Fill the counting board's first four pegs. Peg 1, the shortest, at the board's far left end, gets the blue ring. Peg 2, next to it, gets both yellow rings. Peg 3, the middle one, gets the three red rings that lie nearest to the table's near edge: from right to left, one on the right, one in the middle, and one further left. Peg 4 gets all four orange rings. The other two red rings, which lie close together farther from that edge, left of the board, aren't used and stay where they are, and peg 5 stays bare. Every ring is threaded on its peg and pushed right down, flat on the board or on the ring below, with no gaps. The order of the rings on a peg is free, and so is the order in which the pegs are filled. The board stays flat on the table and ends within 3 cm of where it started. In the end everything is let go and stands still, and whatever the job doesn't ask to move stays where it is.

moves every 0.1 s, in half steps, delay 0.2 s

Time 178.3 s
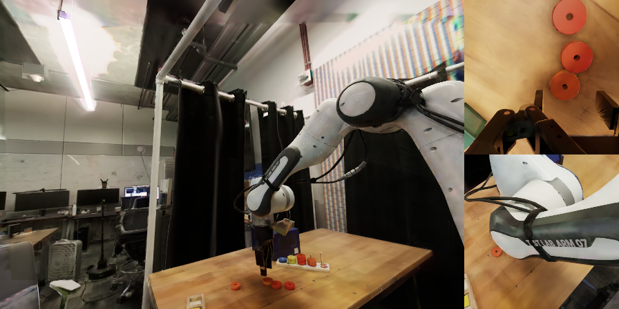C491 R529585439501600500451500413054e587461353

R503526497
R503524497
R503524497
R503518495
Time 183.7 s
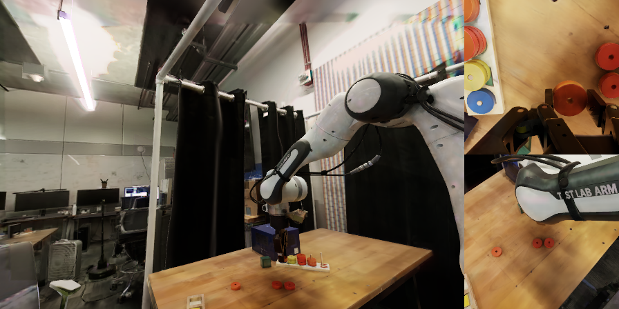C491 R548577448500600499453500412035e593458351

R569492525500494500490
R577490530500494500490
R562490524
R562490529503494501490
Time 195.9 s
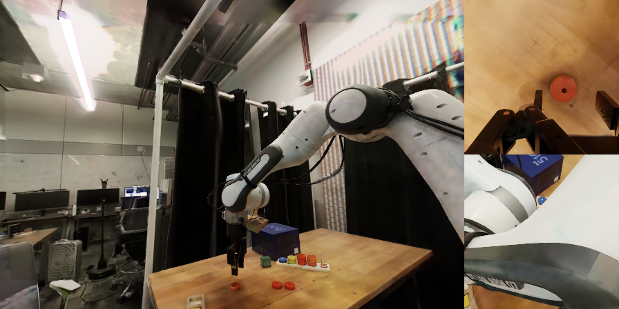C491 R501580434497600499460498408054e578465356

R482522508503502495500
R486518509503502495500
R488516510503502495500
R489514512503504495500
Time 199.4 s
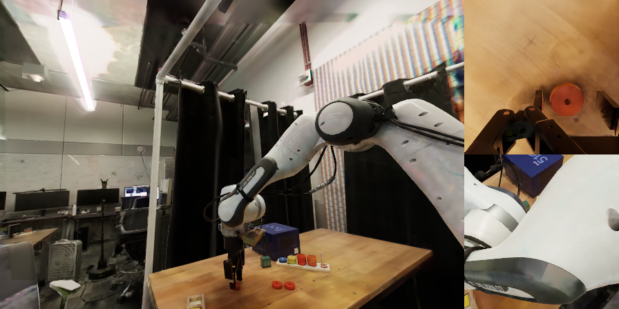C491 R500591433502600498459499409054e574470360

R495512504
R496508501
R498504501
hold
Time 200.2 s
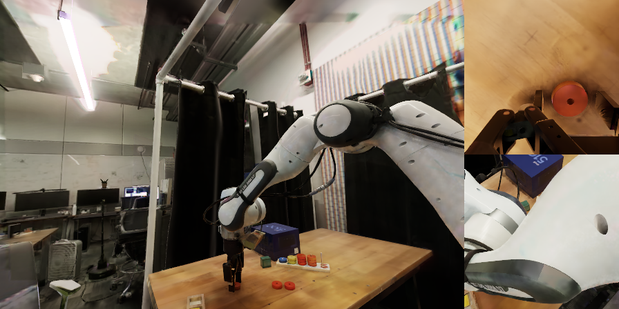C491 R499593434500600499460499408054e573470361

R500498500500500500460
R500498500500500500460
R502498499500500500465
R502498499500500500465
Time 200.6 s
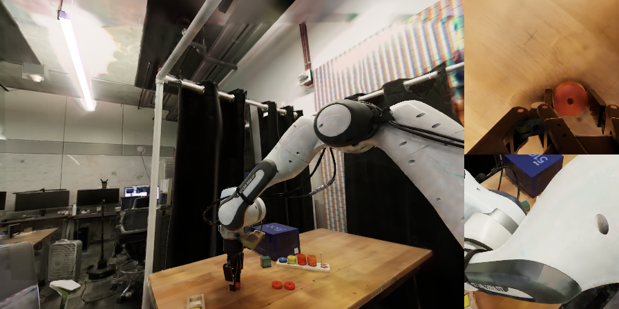C491 R498593434500600499459500409035e573470361

R502498499500500500465
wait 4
R506484500
R511470501
R537458509
R563450514
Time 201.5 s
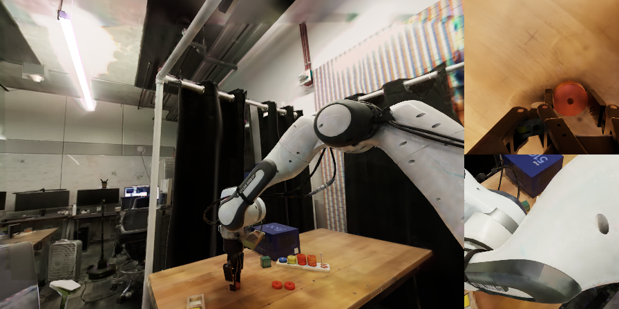C491 R499593435500600500459500409035e574470361

R580452515
R595460514
R598468513
R600474511494496500490
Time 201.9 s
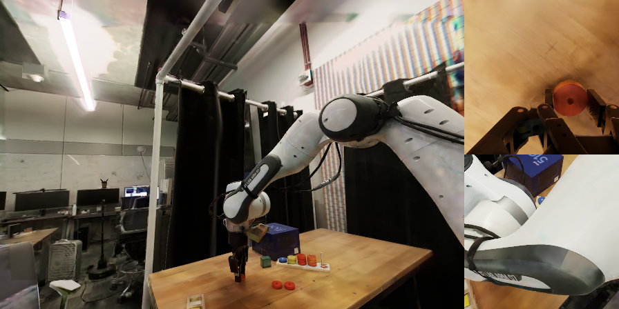C491 R505587439500600502458502409035e577467359

R576480503494496500490
R574480502494496502490
R576480501494496502490
R583478505493496504490
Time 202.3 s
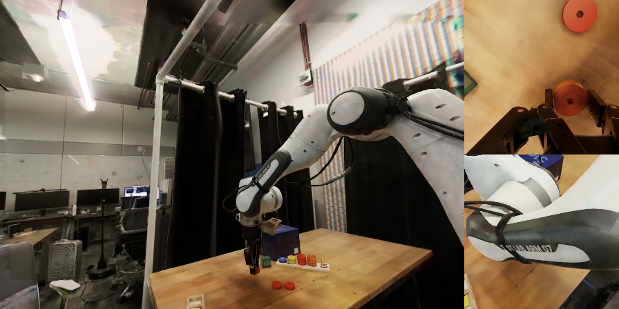C491 R519584443501600502458503409035e583464357

R570480503493498504490
R573480506495498504490
R575480506495496504490
R582478508495496504490
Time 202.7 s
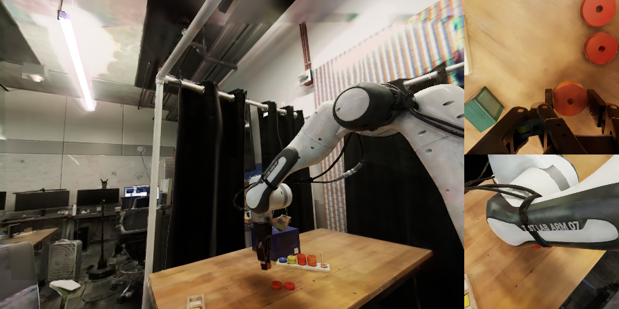C491 R531582446502600502458503409035e587462355

R566480504495496504490
R569480506495496504490
R571480507493496504490
R578478509493496504490
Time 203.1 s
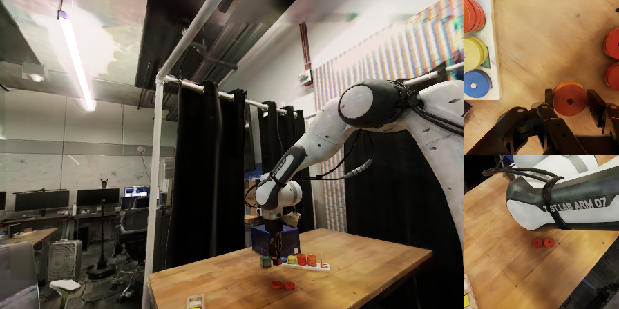C491 R542580450502600502458503409035e590460354

R564480505494498506490
R567480506494498506490
R569480507495496506490
R576478509495496504490
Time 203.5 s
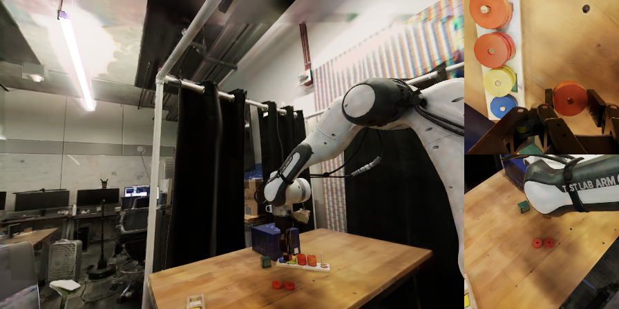C491 R554578453502600502458503409035e594459353

R563480505495496504490
R565482507494496506490
R561484508494496506490
R560484510494496506490
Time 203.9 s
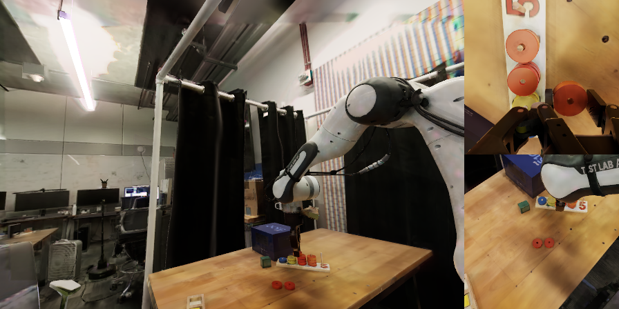C491 R565577456503600502458503409035e596458353

R549486508495496506490
R537490509495496506490
R526492509495496506490
R519494509495496506490
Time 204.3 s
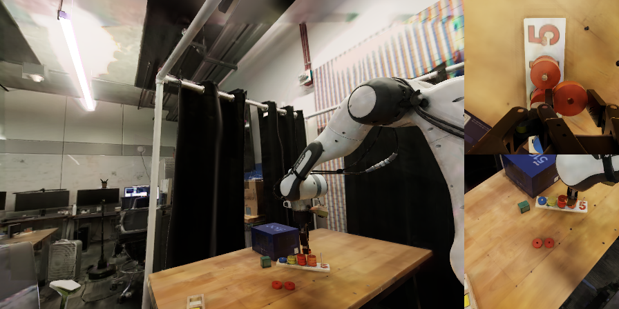C491 R576576459503600502458503409035e599458353

R516496510495496506490
R512496511495498506490
R507498510495498506490
R502502512495496506490
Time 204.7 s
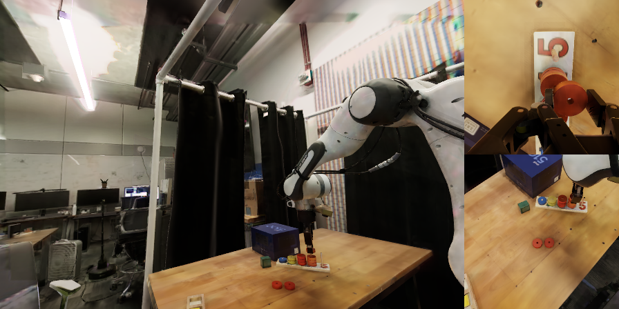C491 R580576460503600502458503409035e600458353

R498508515495496506490
R497512518496496508490
R495512518496496508490
R493510519496498508490
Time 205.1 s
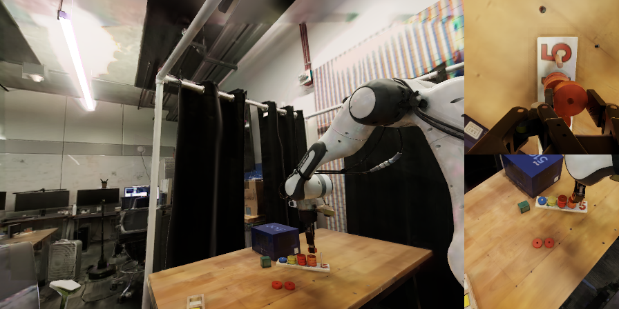C491 R582576460503600501458503409035e600458353

R493506517497498505490
R491504518497498505490
R490502516497496505490
R490502516497496505490
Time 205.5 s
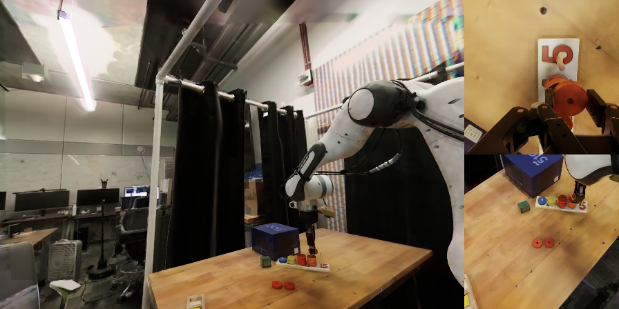C491 R582577460503600501458502409035e600458354

R492504513497498505490
R496504508
hold
hold
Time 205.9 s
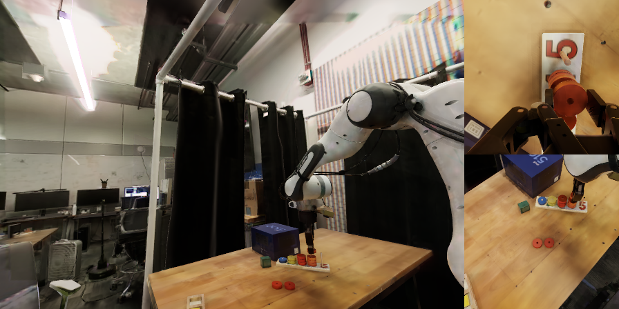C491 R581577462501600501459501409035e600459355

R497498497
R497496497
R499498496
R501498496
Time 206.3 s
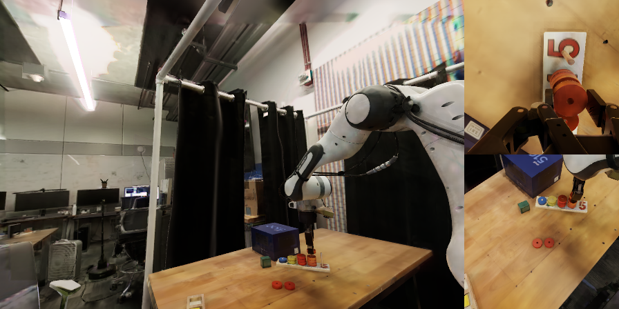C491 R581578463500600500459500409035e600460357

R501498496
R501498497
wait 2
R499504498
R498510501
R499510503
R501510502
R501510502
R501508502
R499508503
R499508503
R499508503
R499506503
R499504503
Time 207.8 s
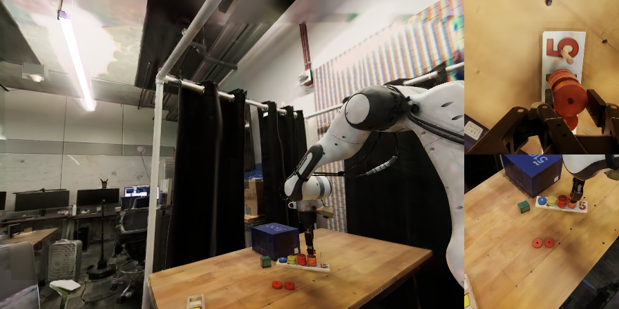C491 R581578462500600499459499409035e600460357

R499500504
R499500504
hold
hold
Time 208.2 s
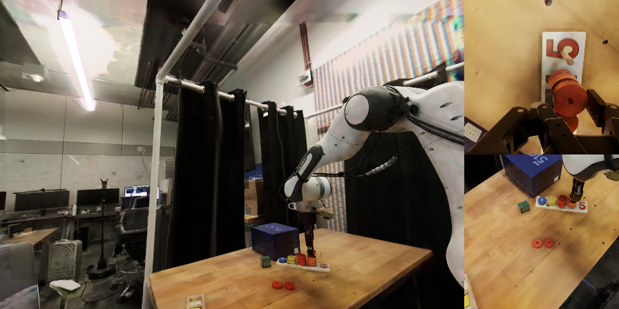C491 R581579462500600499459499409035e599460357

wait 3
R499504498
R500508500
R499510498
R499514498
R501512496
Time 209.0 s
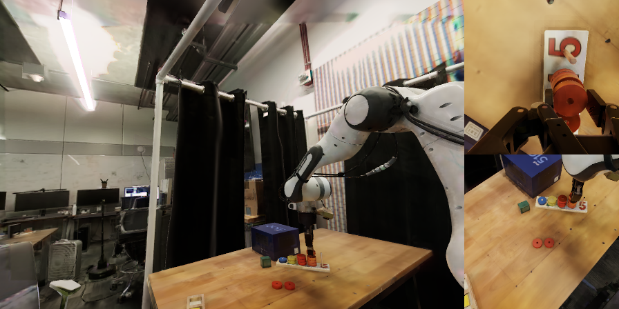C491 R581579463500600500459500409035e599460358

R500510494
R500506494
R499502496
hold
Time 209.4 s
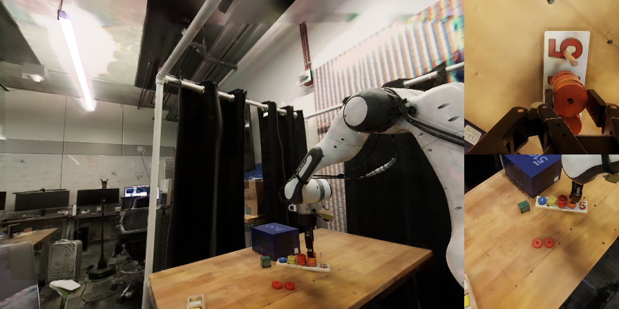C491 R581581463500600500459500409035e599461358

hold
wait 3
R501500497500500500519
R501500497500500500519
R501500497500500500519
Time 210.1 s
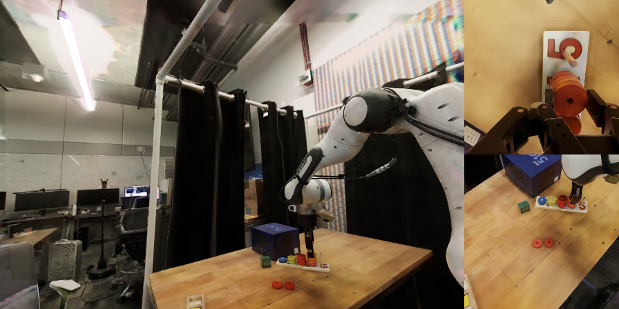C491 R581581463500600500459500409035e599461358

R499498498500500500512
hold
hold
hold
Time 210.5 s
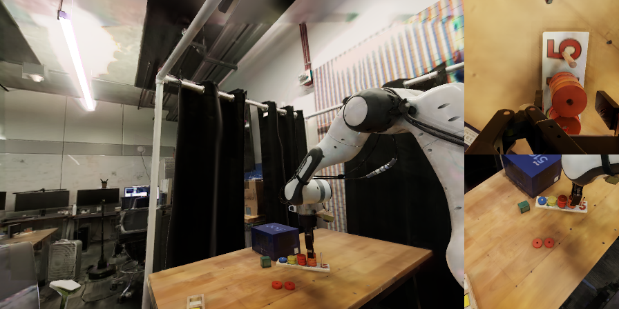C491 R581582462500600500459500409054e599461358

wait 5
R499486498
R501472497
R503440484
R506410471
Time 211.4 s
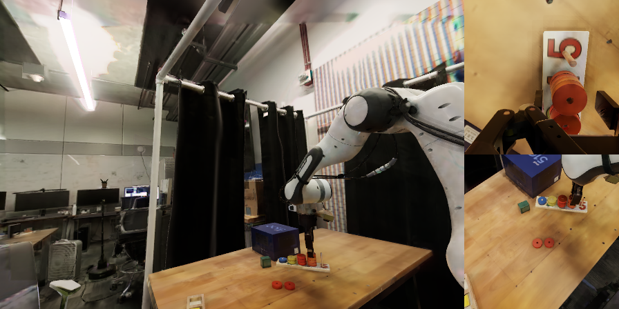C491 R581581463500600500459500409054e599460357

R508392451
R512386438
R514402433
R516422432
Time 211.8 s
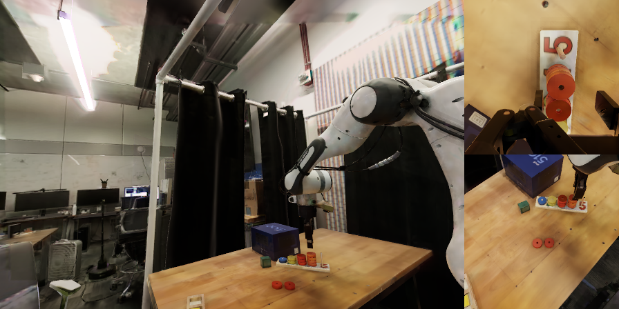C491 R581569461499600501459501409054e601457351

R514450443
R513468456
R509486470
R509496481
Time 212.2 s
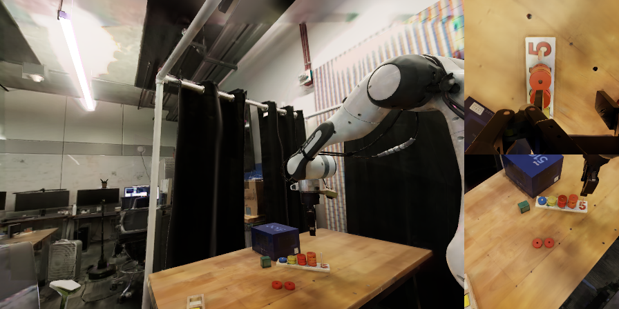C491 R582557453499600501459501409054e603453340

R507502489
R508504491
R506502494
R507500496
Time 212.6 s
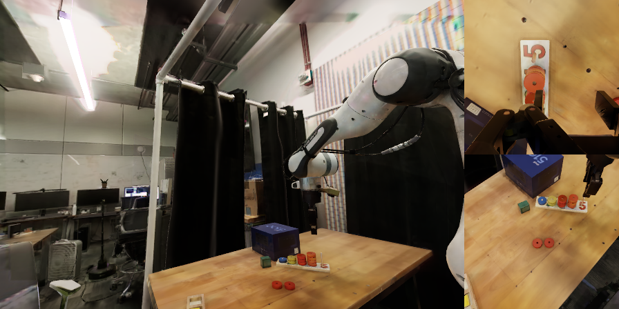C491 R582555451499600501459500409054e604452338

R506500498
R506498500
R505498503
R503498503
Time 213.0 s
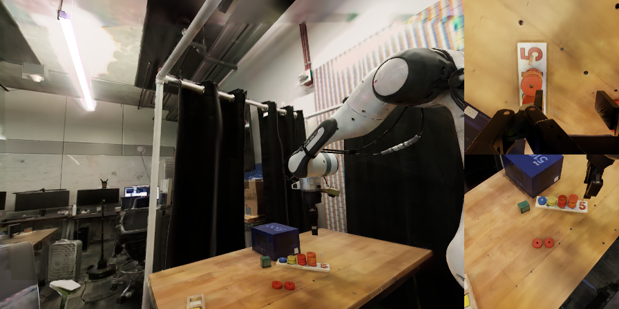C491 R583556450499600500459499409054e604452338

R501498504
R501498504
R501498504
R499498504
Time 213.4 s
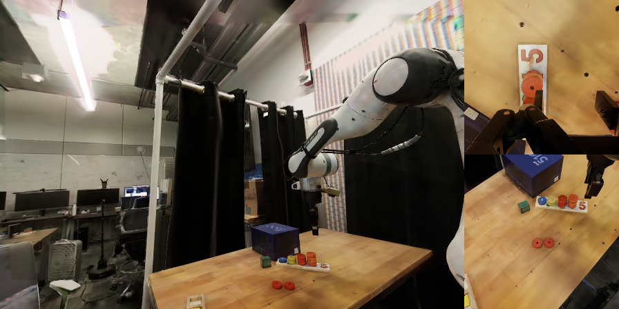C491 R583556450500600500459500409054e604452338

hold
hold
hold
hold
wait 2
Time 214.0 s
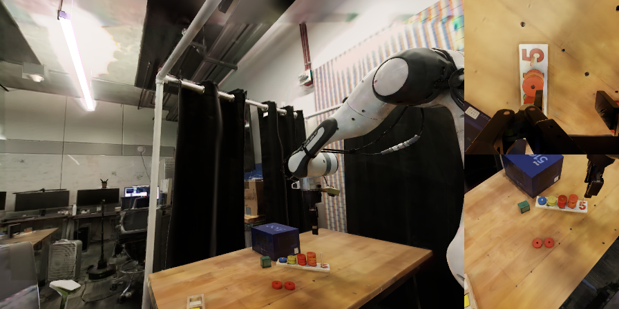C491 R583555450500600500459500409054e604452338

hold
hold
hold
hold
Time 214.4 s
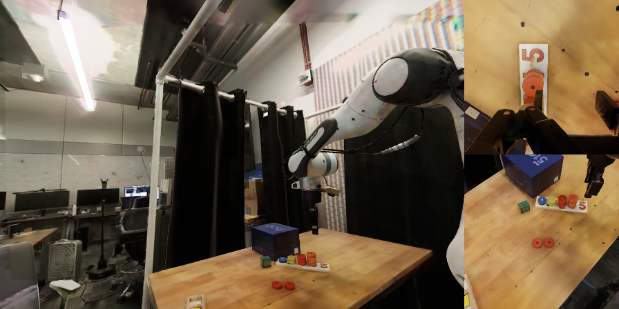C491 R583555450500600500459500409054e604452338

hold
hold
hold
hold
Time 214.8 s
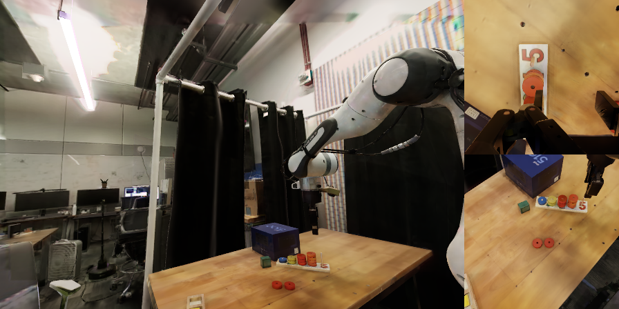C491 R583555450500600500459500409054e604452338

hold
hold
hold
hold
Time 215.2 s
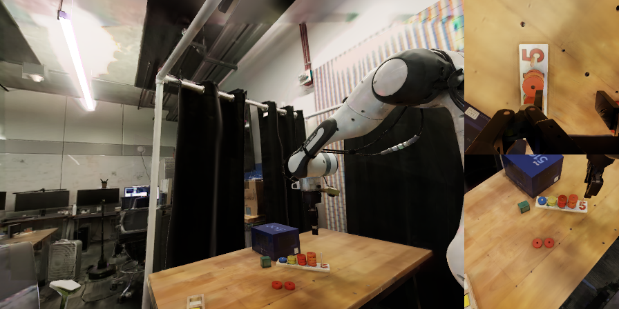C491 R583556450500600500459500409054e604452338

done
